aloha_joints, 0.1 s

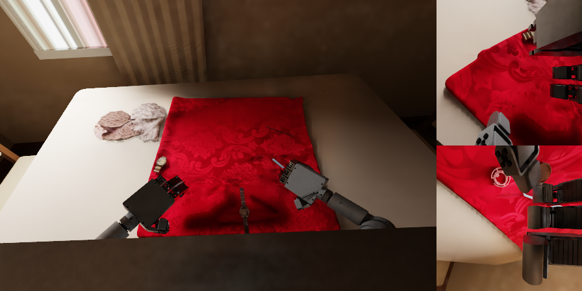R joints -121 72 -122 118 17 -6 107, 402 -315 45, 42 -46 -79, -89 -37 -25, 0, tips -61 -85 118, -59 -91 115, -32 -94 96, -6 -90 64. L joints -41 -108 -98 123 -88 -55 -55, 295 173 93, 3 7 -100, 97 -24 1, 85, tips -58 67 139, -77 161 130, -56 189 129, -11 105 32. Torso joints 60. Base. Camera 55 3 717, 62 -1 -78, -3 -100 -2
[-0.719, -1.880, -1.714, 2.146, -1.533, -0.958, -0.952, 0.66, -0.058, 0.067, 0.139, -0.077, 0.161, 0.130, -0.056, 0.189, 0.129, -0.011, 0.105, 0.032, -2.103, 1.262, -2.129, 2.066, 0.292, -0.110, 1.875, 0.00, -0.061, -0.085, 0.118, -0.059, -0.091, 0.115, -0.032, -0.094, 0.096, -0.006, -0.090, 0.064, 0.060, 0.000, 0.000, 0.000]

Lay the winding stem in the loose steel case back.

[-0.719, -1.880, -1.714, 2.146, -1.533, -0.958, -0.952, 0.67, -0.058, 0.067, 0.139, -0.076, 0.160, 0.130, -0.056, 0.188, 0.129, -0.011, 0.105, 0.032, -2.101, 1.269, -2.127, 2.065, 0.286, -0.123, 1.875, 0.00, -0.061, -0.085, 0.118, -0.059, -0.091, 0.115, -0.031, -0.094, 0.096, -0.006, -0.090, 0.064, 0.060, 0.000, 0.000, -0.001]
